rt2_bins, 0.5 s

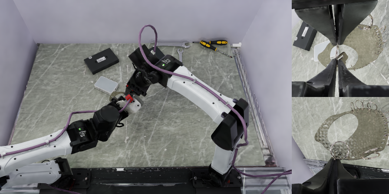R 279 53 229, 34 42 -84, -33 -78 -53, 1. L 245 79 221, 89 -37 -27, -46 -71 -53, 3. Camera -177 10 952, 51 -3 -86, -1 -100 3

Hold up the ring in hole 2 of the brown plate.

0 127 128 128 127 128 128 255 128 129 128 129 128 129 255
